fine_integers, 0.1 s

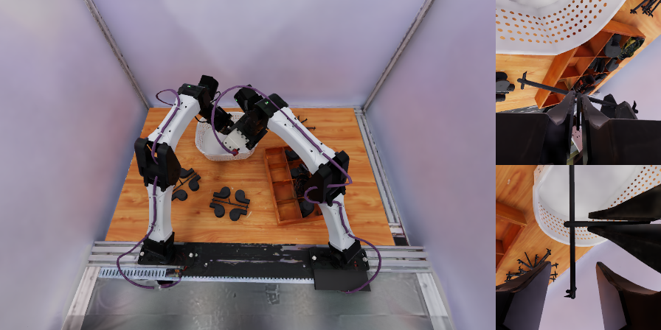R 424 15 206, 29 32 -90, 53 73 43, 50. L 428 69 186, 15 -51 -85, 58 -65 49, 4. Camera -110 -2 853, 51 3 -86, 2 -100 -2
42415,1480,20594,9149,27509,5971,5038,42842,6911,18616,24347,8502,-447,366

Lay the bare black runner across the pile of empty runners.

42407,1473,20564,9175,27498,5955,4975,42844,6915,18614,24345,8513,-442,0
